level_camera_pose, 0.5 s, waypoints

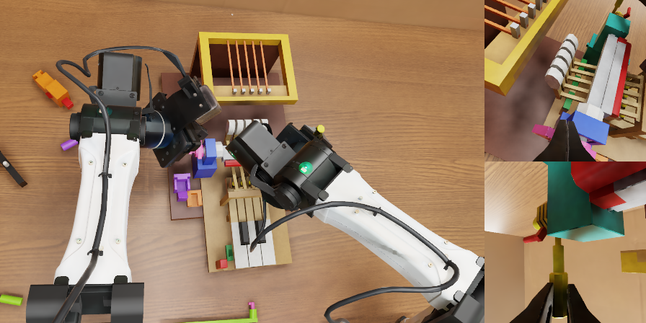R 285 664 257, 53 54 66, -78 0 62, 13. L 86 684 252, 75 62 24, 44 -18 -88, 0. Camera 860, 22 93 28, 97 -23 0
R571666314553554566422500562013 L521671313575562524544482412000

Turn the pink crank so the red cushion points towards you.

R573664312552553567421500562000 L522671313575562525544482412000
